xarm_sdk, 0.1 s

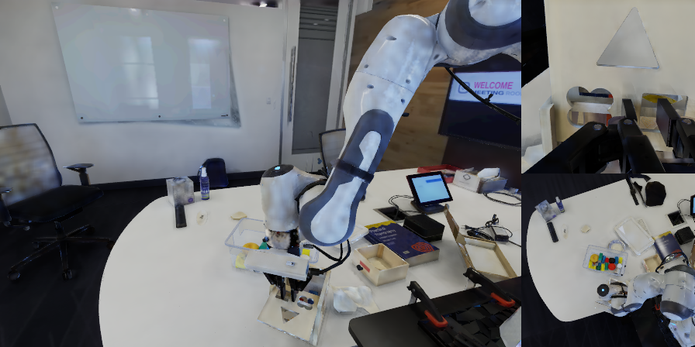R 313 385 142, -6 -11 -99, 64 76 -13, 24. Camera -152 611 664, 90 -28 -35, -29 -96 2
arm.set_servo_cartesian([312.8, 385.1, 142.4, -172.7, 1.5, 140.3])
arm.set_gripper_position(231)

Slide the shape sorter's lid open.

arm.set_servo_cartesian([304.9, 385.5, 150.2, -173.7, 0.1, 139.5])
arm.set_gripper_position(230)
